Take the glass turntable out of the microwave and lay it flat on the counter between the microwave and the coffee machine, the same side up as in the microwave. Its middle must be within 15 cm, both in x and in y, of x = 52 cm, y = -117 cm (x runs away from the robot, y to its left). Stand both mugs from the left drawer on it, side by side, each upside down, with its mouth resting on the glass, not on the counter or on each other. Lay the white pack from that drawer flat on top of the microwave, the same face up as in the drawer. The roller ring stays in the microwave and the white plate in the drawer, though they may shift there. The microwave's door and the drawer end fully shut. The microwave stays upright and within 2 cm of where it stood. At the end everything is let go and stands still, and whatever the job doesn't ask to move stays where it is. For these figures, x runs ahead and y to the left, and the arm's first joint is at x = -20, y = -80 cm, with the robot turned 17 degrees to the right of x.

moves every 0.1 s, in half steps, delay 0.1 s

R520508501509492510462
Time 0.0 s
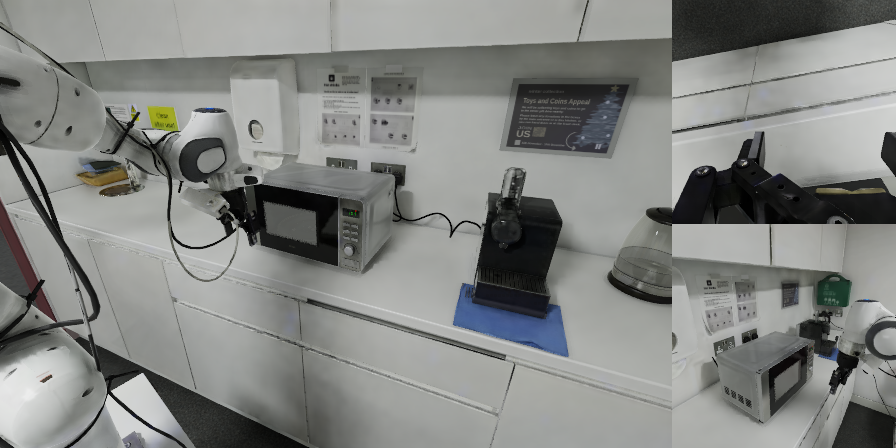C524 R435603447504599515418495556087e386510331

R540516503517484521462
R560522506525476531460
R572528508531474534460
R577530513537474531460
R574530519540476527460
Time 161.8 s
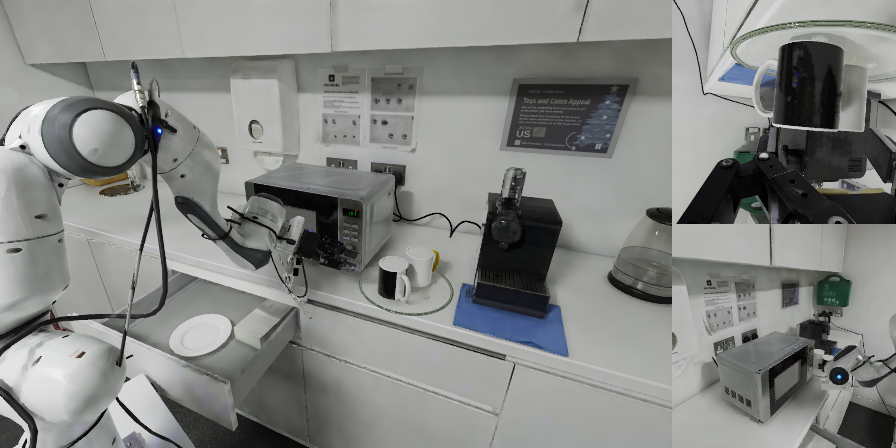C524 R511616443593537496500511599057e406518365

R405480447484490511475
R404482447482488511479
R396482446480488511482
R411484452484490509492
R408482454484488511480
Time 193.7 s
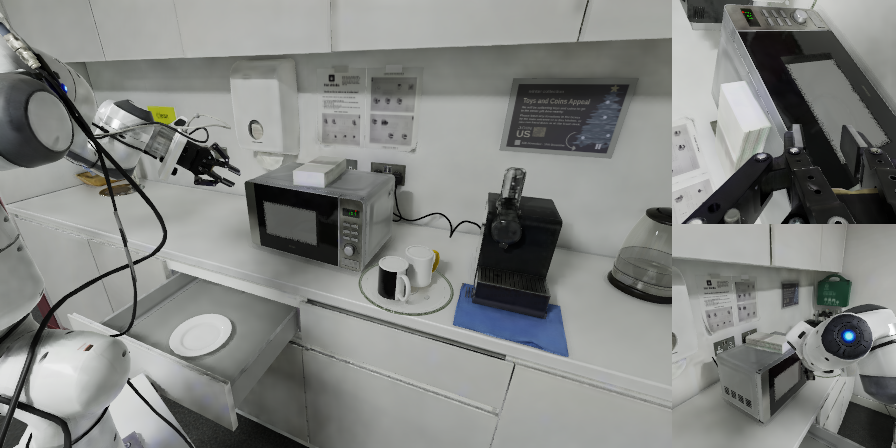C524 R426569478581555519446584490033e389511348

R455560429508516515500
R463552443506514513500
R459552440506516515491
R458556438507516517491
R453562431509518520494
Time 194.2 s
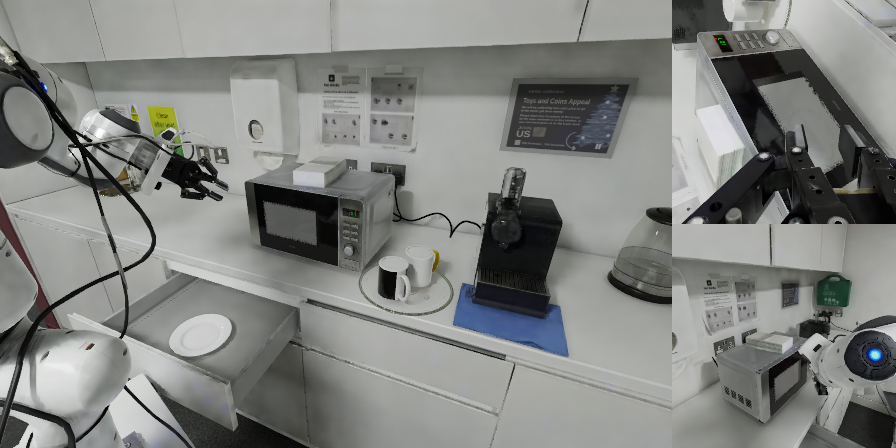C524 R419577468579560516440580495024e388510342

R461552443508516515500
R459552442508516515500
R457556440509516518500
R452562435509518520500
R458552446507514517500
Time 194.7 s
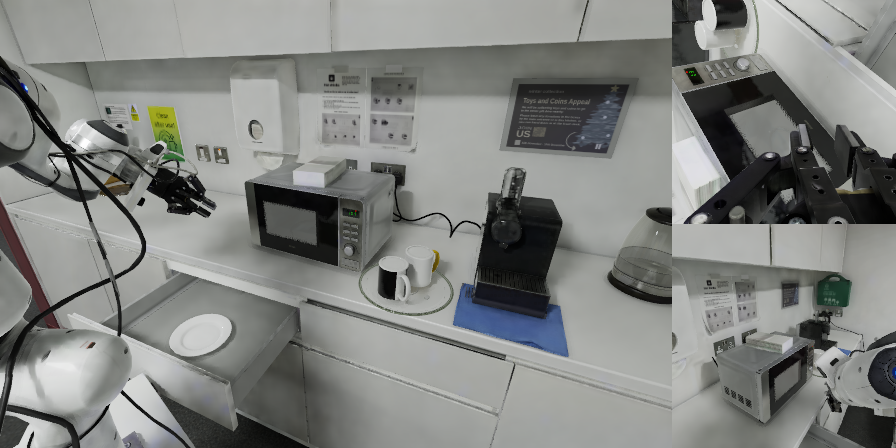C524 R412587457575565512434575503024e387510336

R456552446509514518491
R455554444511516518491
R450562439511516520494
R455552452509514518500
R454552450509514518500
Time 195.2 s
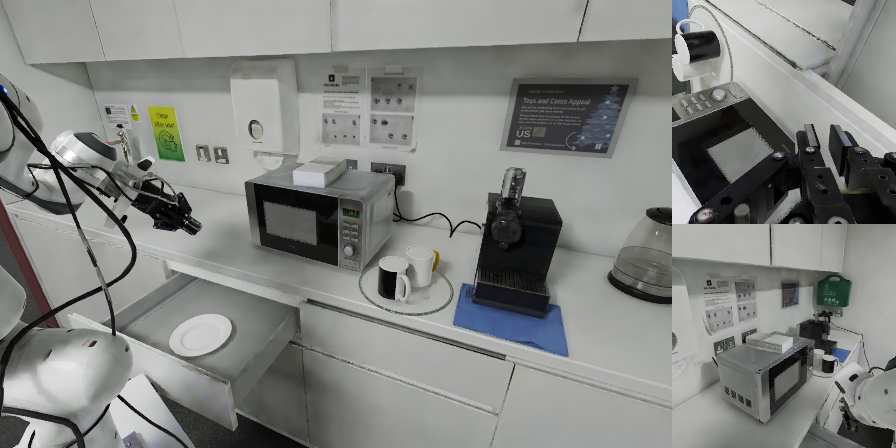C524 R405595446571570509430571510016e386510330

R452554447511514520500
R447560442511516520500
R455550452511514518500
R454550450511514518492
R450552447511514520492
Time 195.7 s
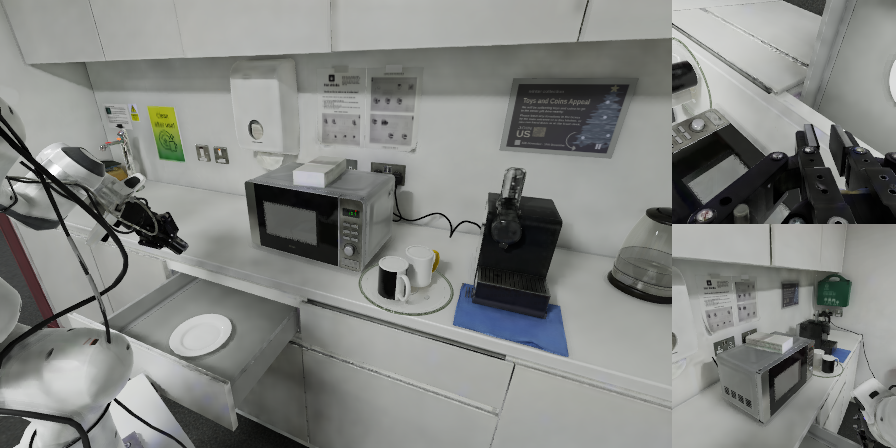C524 R398604436567574507426565517014e386510324

R445558440510516522494
R451548451509514518500
R452548449509514518496
R448550447511516518500
R443556442511516520500
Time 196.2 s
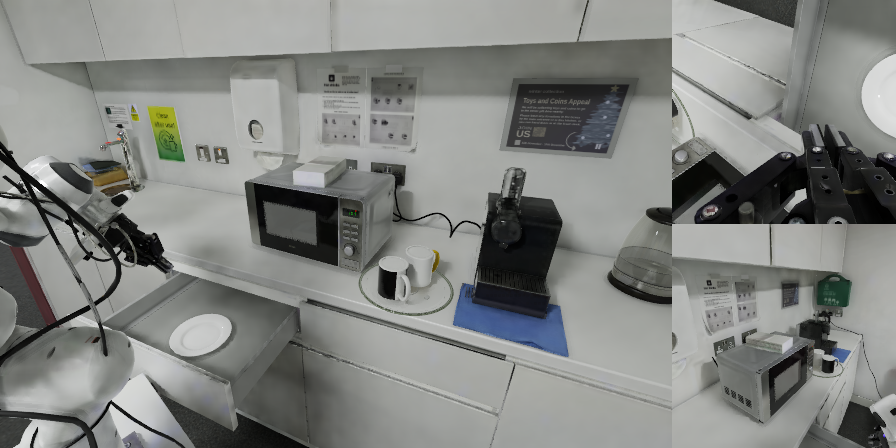C524 R391613426561579505422558524004e386511318

R451546451509514518500
R453550452509514518500
R452554449509514518500
R447562444509514518490
R455550456508512515495
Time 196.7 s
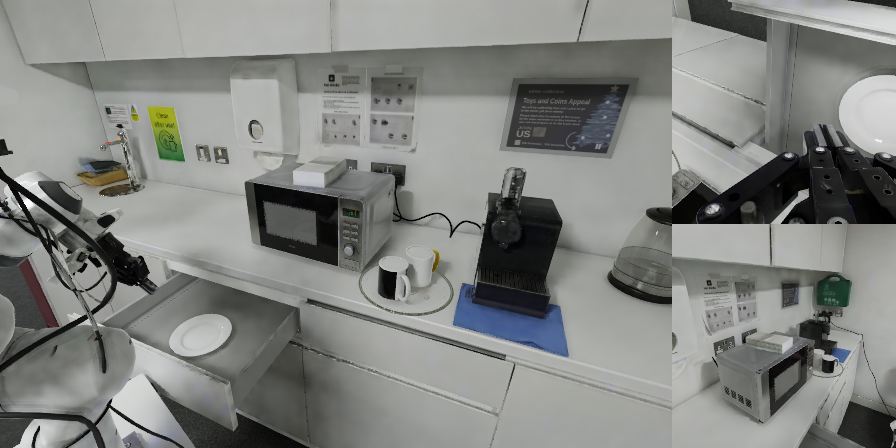C524 R385623416555583505420551531003e387512313

R459556456506510513500
R460564459506510511500
R457574454506510511500
R462562463504508511500
R462568463503508509500
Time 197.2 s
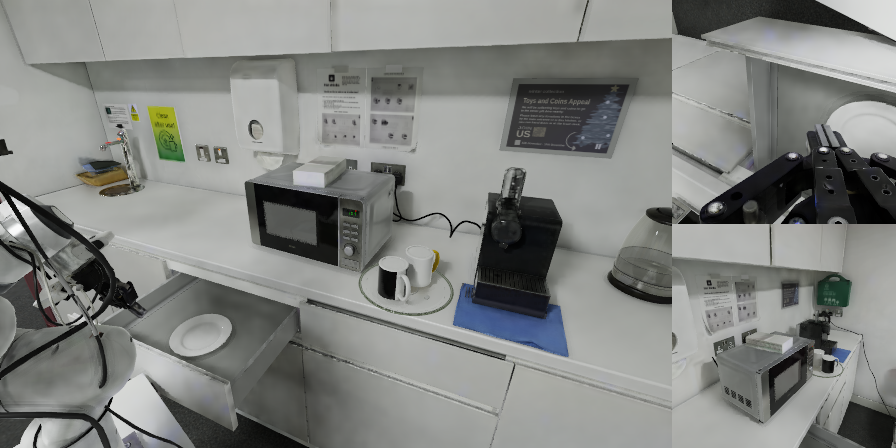C524 R380634407553585506419548534000e386512312

R461574465501508508500
R458586460501508508500
R459576467499506508500
R462582471499506508500
R464588476499506508500
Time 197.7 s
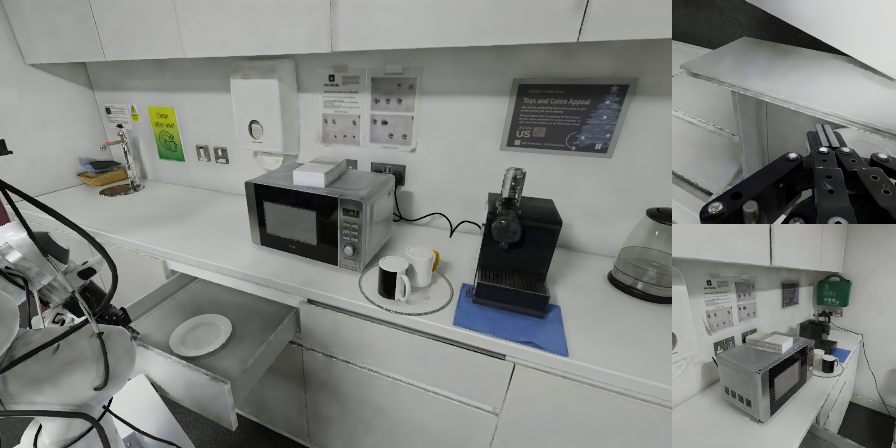C524 R377645400552585507419547535000e384512316

R468586482499506506500
R477588494497506504500
R481584503497506506500
R480580509497508506500
R478566510497508508500
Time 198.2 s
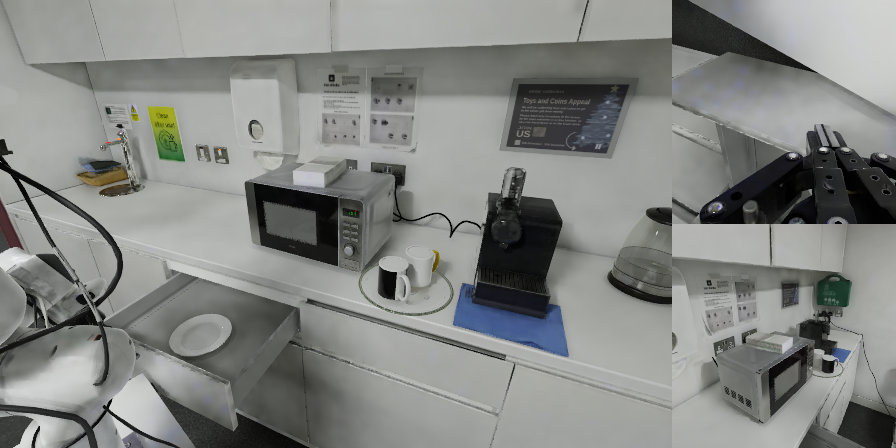C524 R377658398552585508419547535000e381510328

R479550519497508508500
R481536529497508506500
R484528534499506506500
R484522534499506506500
R486518532499506506500
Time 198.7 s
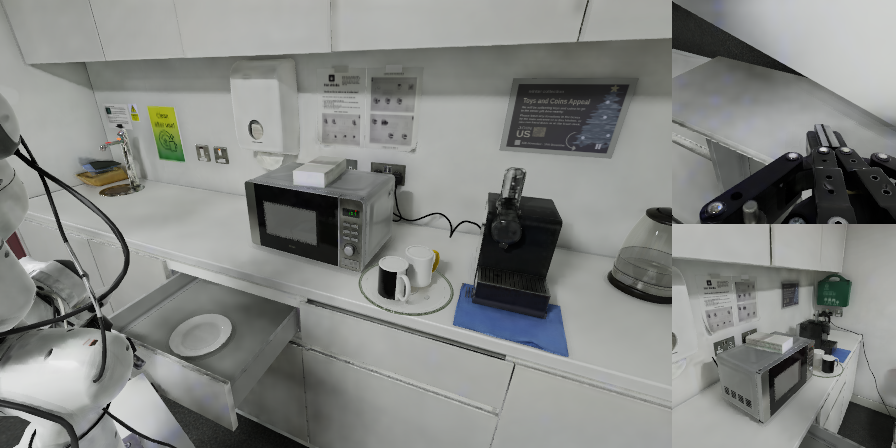C524 R377663400552585506419547535000e381511339

R486516532499506506500
R488514533499506506500
R491514531499506506500
R489514527499506506500
R488514520499506506500
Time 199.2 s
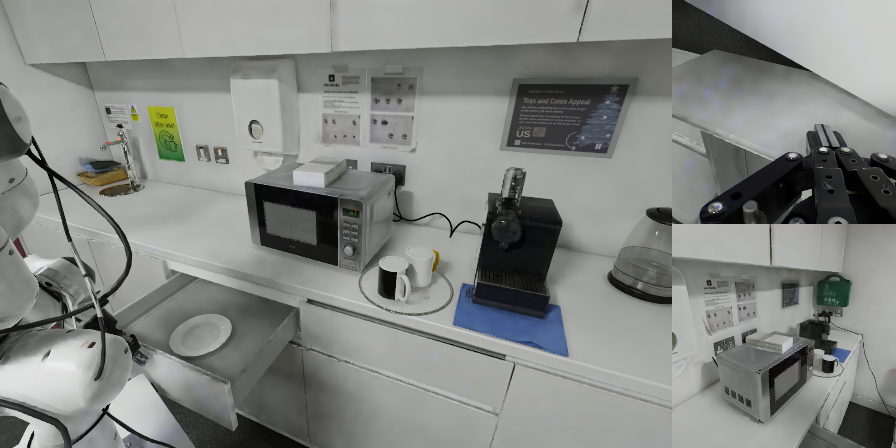C524 R378663403552585506419547535000e381511342

R487514518499506506500
R487514516499506504500
R487512516499506504500
R487512516499506504500
R490512512499506504500
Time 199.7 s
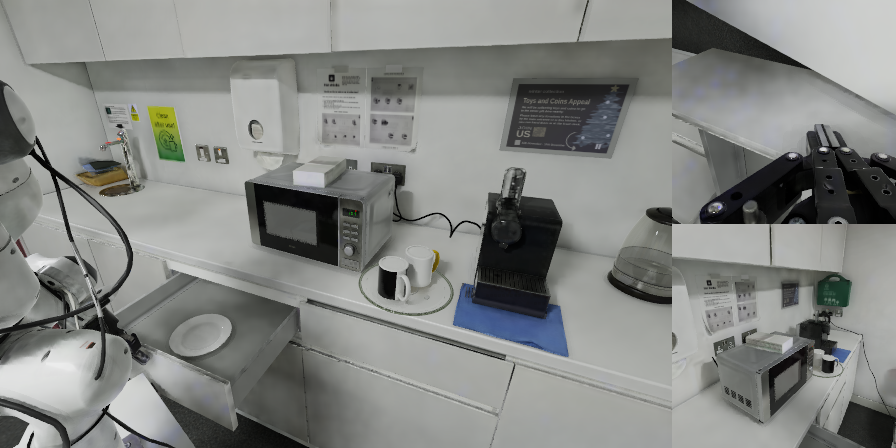C524 R377664404551586506419546536000e381511344

R492510509
R495508503
R498504500
hold
R500496500
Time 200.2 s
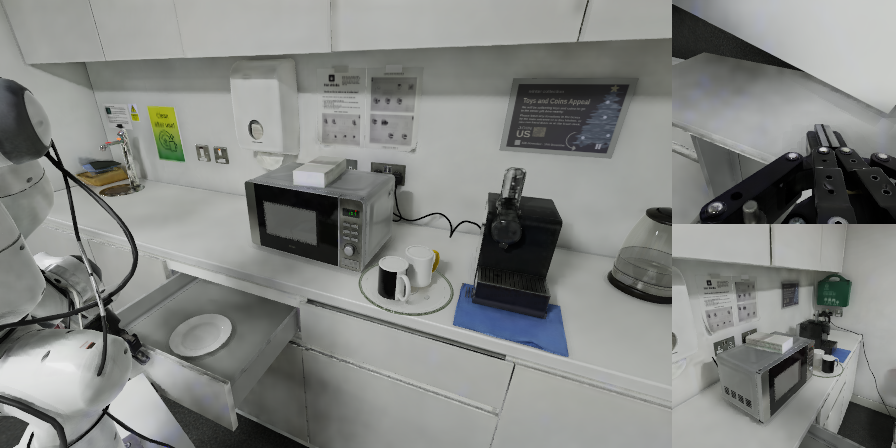C524 R376666405550587504419545537000e382512348

R502494500
R502494500
R502494500
R502494500
R502494500
R502494500
R502496498
R502496498
R502496498
R505496507
R508496514
R515498529
R521498544502498498500
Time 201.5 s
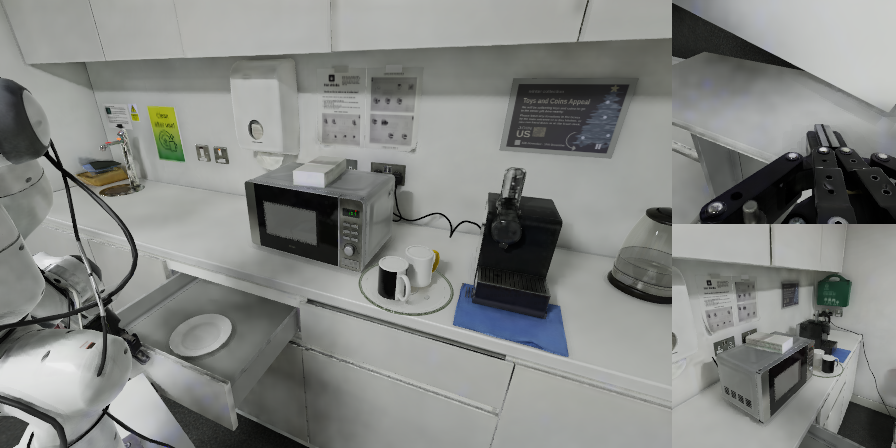C524 R376665405550586504419545537000e382512348

R531498566505498497500
R537500583505498497500
R542502598505498495500
R545506607503500494500
R538510596501500494500
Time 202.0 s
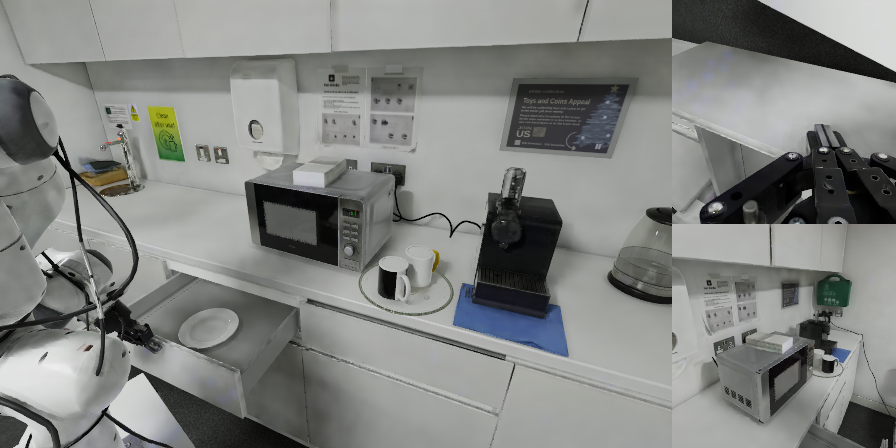C524 R382664416552585511418545536000e384512351

R540512598501500492500
R540514600502500490500
R536516589501500492500
R537516595503500492500
R540518600503500492500
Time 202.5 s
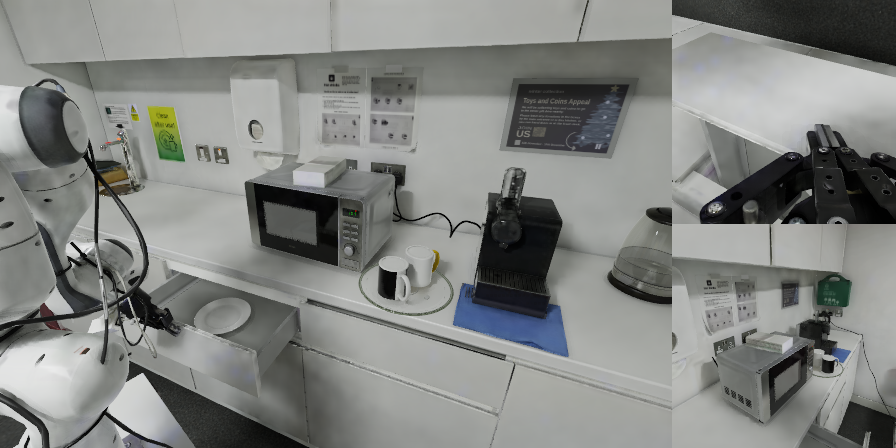C524 R389663430555582514419548535000e387514360

R535518593503500492500
R538516600503500492500
R541518604506498491500
R537518595503498492500
R540518600503498492500
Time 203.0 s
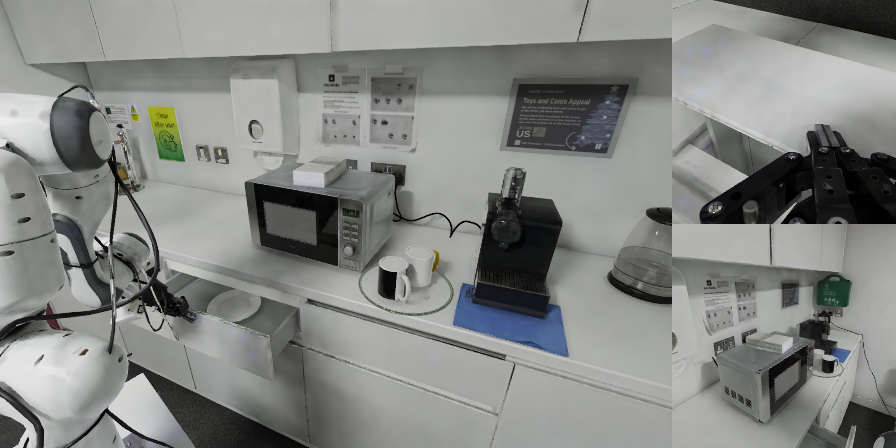C524 R395663444558579518421550535000e390518368

R541518604504498490500
R537520595503498492500
R540520600504498490500
R543520605504496490500
R538522596503496492500
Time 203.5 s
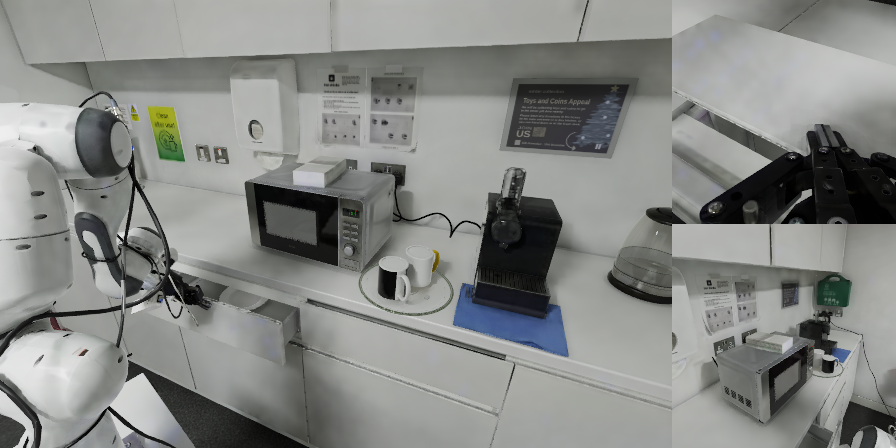C524 R401663458561576523422552536000e392522375

R540522596501496492500
R537522592501498494500
R530522574499498494500
R527522567
R524522561
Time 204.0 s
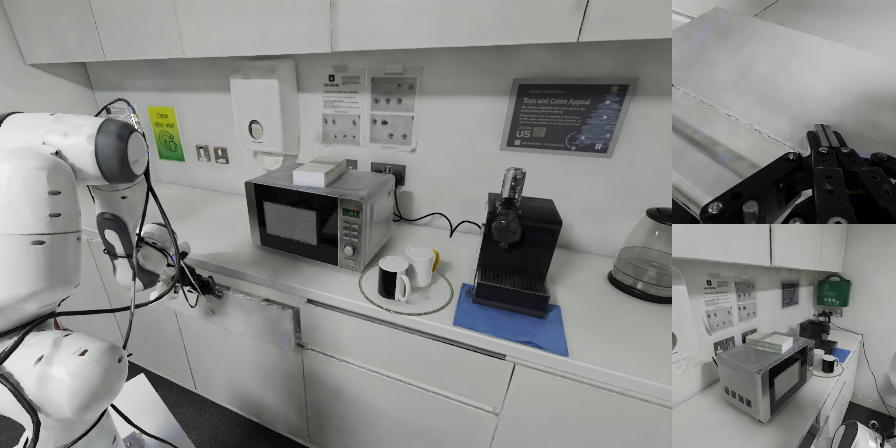C524 R406662470563573526423553536000e394525381

R520524548
R521524546
R519524544
R517524541
R518524540
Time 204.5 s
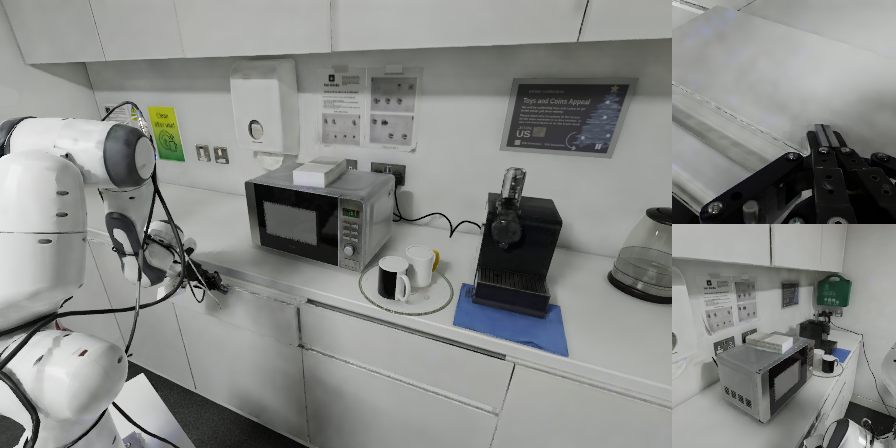C524 R408662475563573526424553536000e395527384

R518524540
R516524537
R516524537
R515524533
R512524526
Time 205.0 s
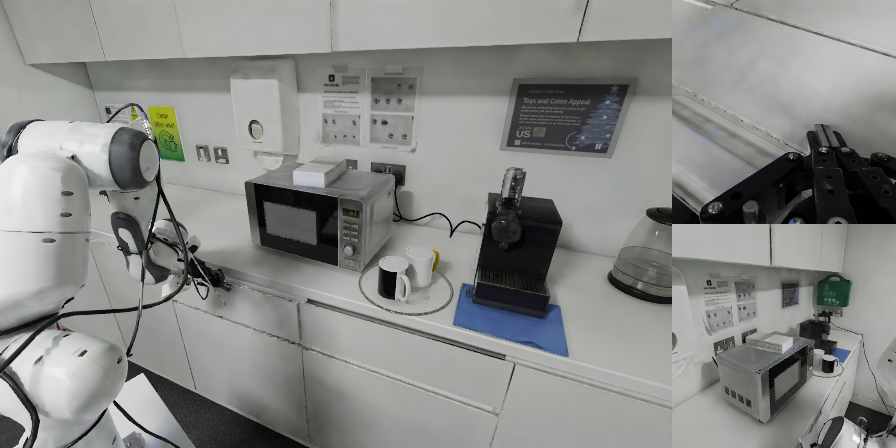C524 R410662478563573526424553536000e396529385

R510524522
R509524518
R507524517
R507524517
R508524515
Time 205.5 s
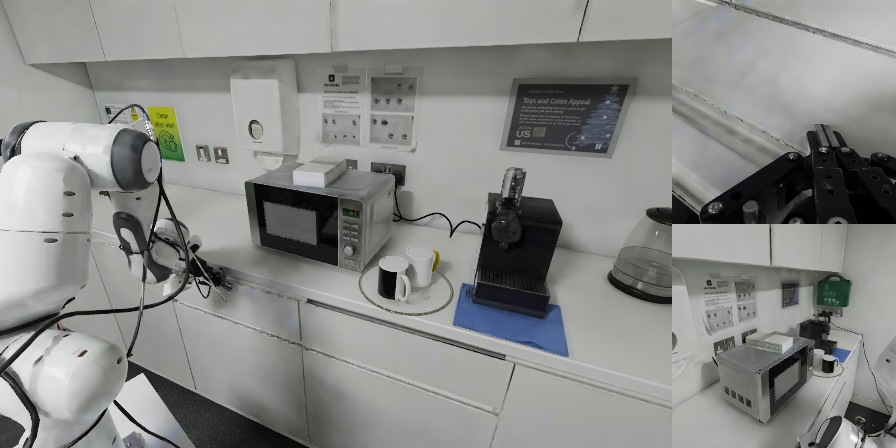C524 R410663480563573526424554536000e396530386

R506522511
R505516505
R500500500
R500500500
R495496491
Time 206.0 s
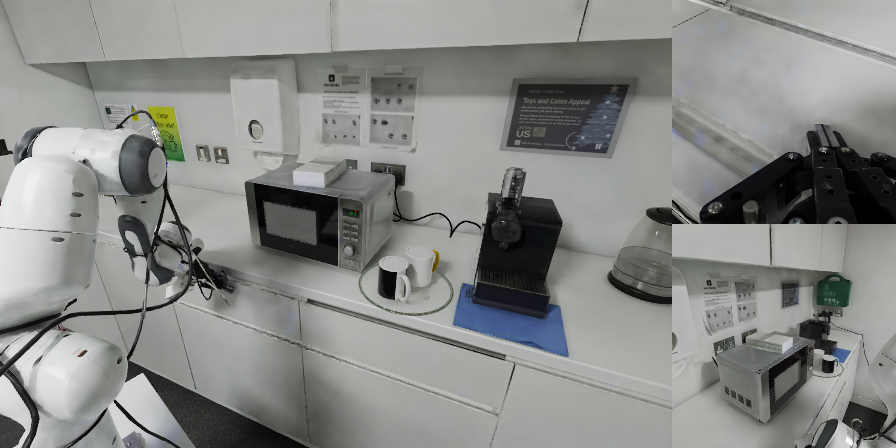C524 R410666480563573524424554534000e397532389

R495494491
R495492491
R495492491
R484482465500500500514
R472472438500500500508
R468466428500500500506
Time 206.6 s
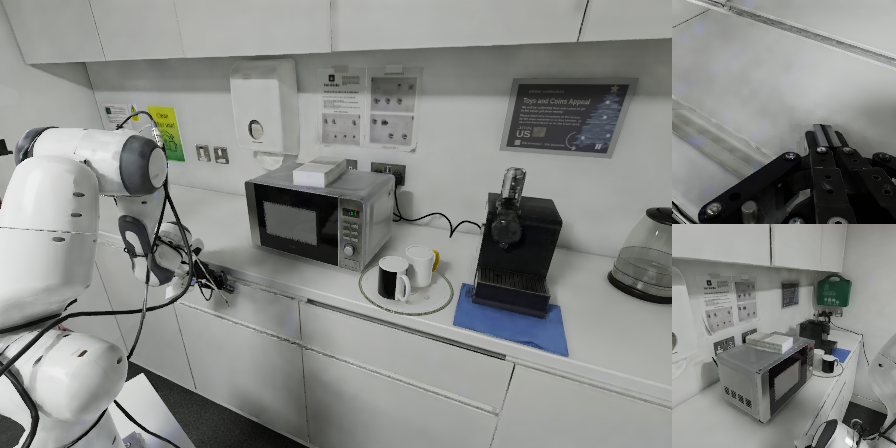C524 R410667480563574524423555534011e396531388

R460442402502502500536
R457420385502504500539
R453404370502504500540
R466418387502506498540
R469416381502506498540
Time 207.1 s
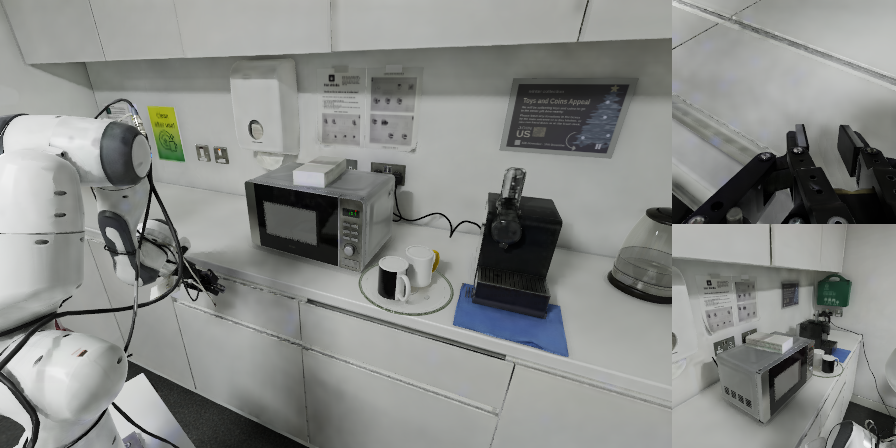C524 R402658470562574526422554533038e394525380

R484440402500506498540
R493460420500506500540
R499474437498506500530
R501486447498506500522
R500490453498506500512
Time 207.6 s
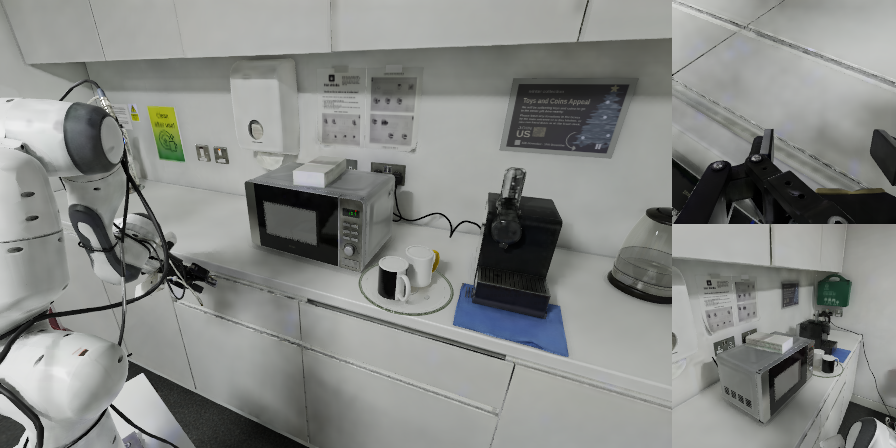C524 R400652463563573527423554534084e391518370

R499492455
R498490461
R499488471
R499490484
R499494494
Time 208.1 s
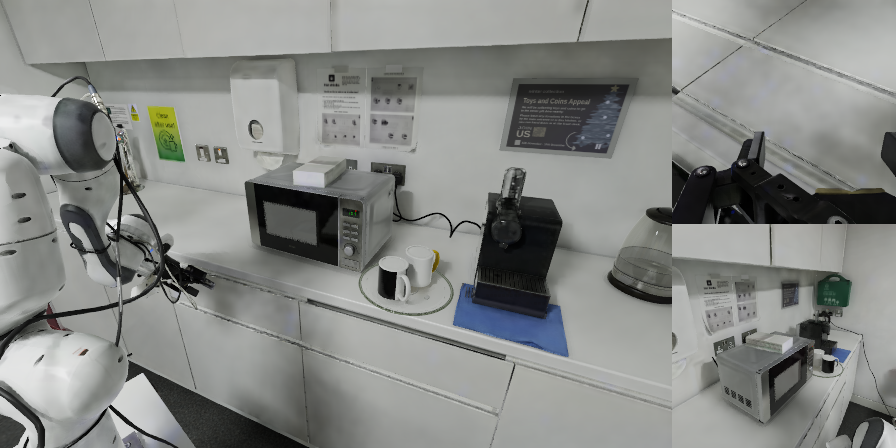C524 R400651458564573525424554535087e390517367

R500498500
R501504504
R499506504
R499506504
R499506504
R499506504
R499506504
R499506504
R499506504
R499506504
R499504506
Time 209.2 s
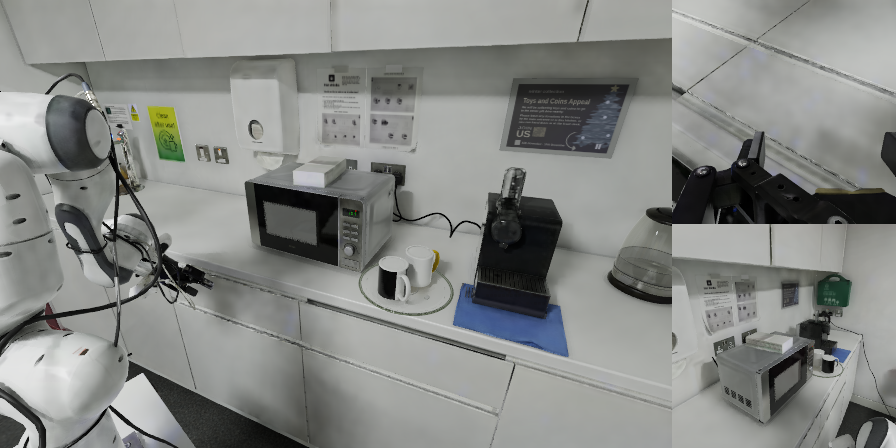C524 R400650457564573525424555535087e390516366

R501502506
R501500506
R501500504
hold
hold
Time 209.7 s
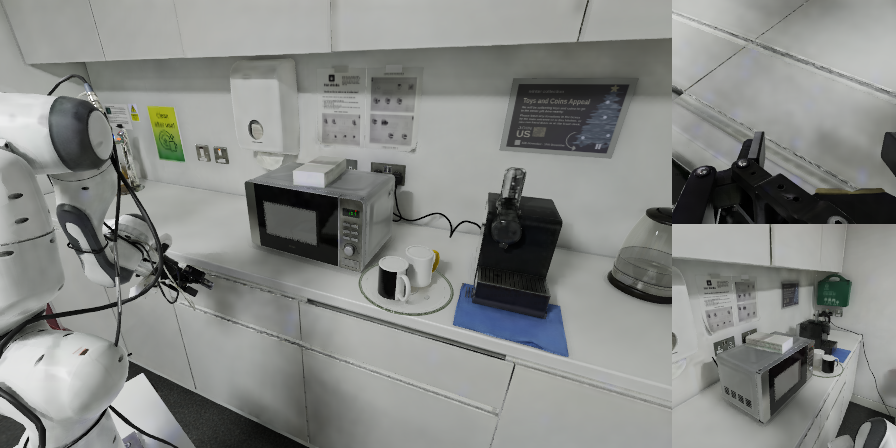C524 R400651458564573525424554535087e390517366

hold
hold
hold
hold
hold
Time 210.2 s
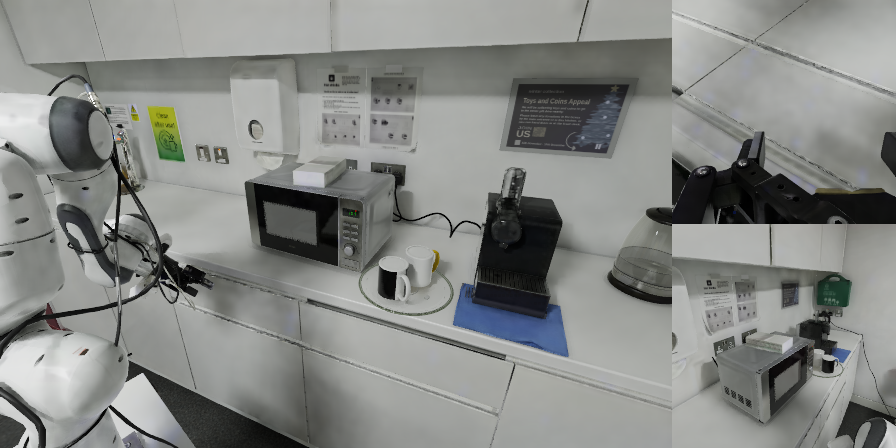C524 R400651458564573524424554535087e390517366

hold
hold
hold
hold
hold
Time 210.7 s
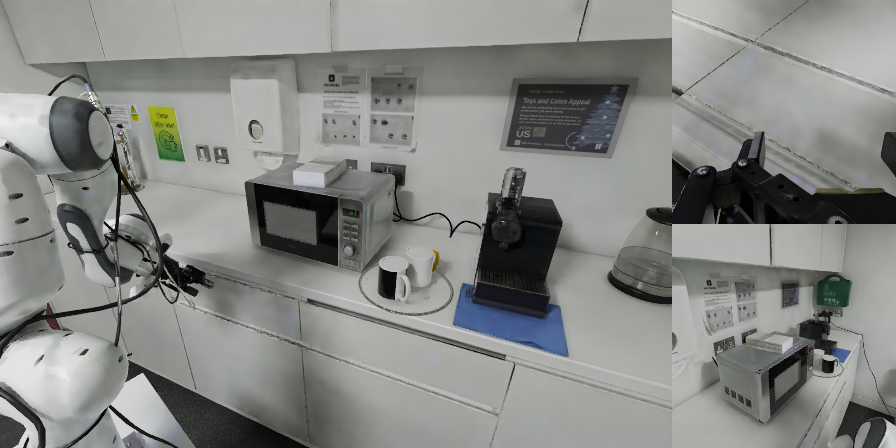C524 R400651458564573524424554535087e390517366

hold
hold
hold
hold
hold
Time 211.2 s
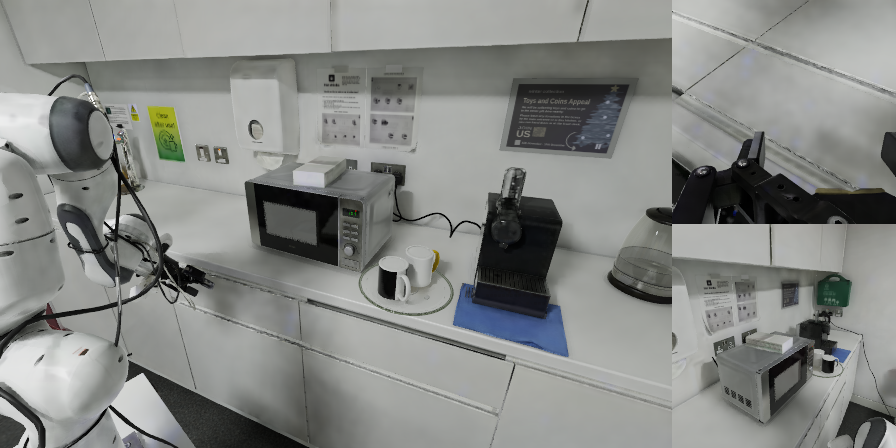C524 R400651458564573524424554535087e390517366

done
